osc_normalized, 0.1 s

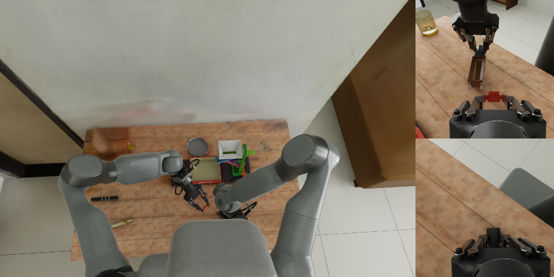R 206 -150 43, -20 -17 -97, -63 77 0, 25. L 296 -19 69, -51 -49 -71, -70 72 1, 37. Camera 48 -18 1272, 44 -2 -90, -4 -100 0

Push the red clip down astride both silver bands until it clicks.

[0.000, 0.000, 0.000, 0.000, 0.000, 0.000, 1.00, -0.006, -0.037, 0.005, -0.001, -0.002, -0.012, 1.00]
